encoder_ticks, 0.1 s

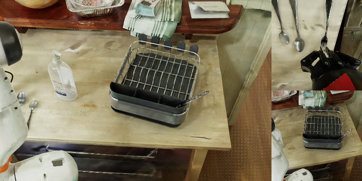R joints 46 38 8 -110 -8 153 36, 364 531 35, 1 10 -100, -39 92 9, 23. Camera -130 -340 1050, 57 25 -78, 40 -92 0
2576,2483,2140,793,1962,3792,2462,23

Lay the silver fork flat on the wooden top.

2578,2501,2137,806,1961,3799,2461,0
